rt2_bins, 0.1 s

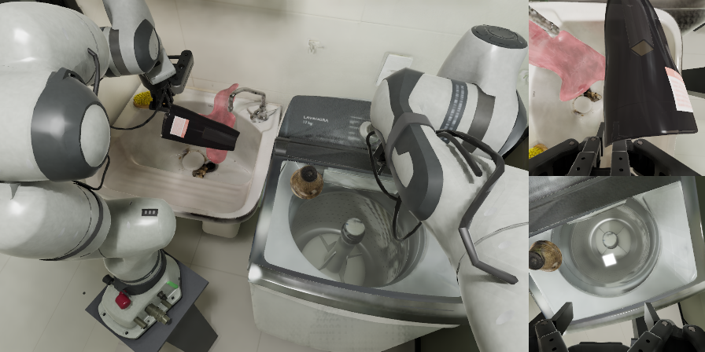R 420 -127 656, -2 1 -100, 5 -100 -1, 88. L 365 504 551, 3 -6 -100, -92 -40 -1, 12. Camera -61 -96 1282, 45 29 -84, 55 -84 0

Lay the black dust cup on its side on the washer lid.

0 132 138 127 129 131 114 1 130 116 130 127 127 130 255
